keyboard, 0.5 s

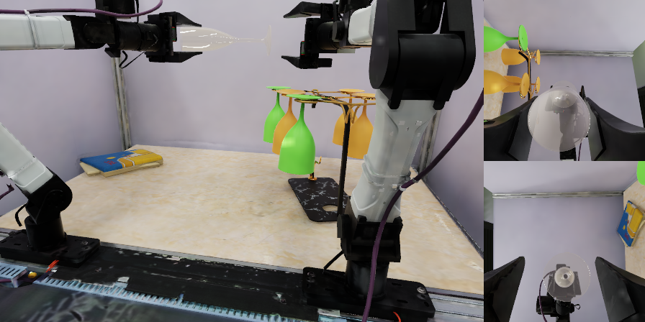R 118 -25 853, -43 1 90, -1 100 -2, 86. L -115 -18 836, 61 2 79, 1 -100 2, 55. Camera 403, 0 33 94, 100 0 0

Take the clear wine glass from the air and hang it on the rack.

L> x11
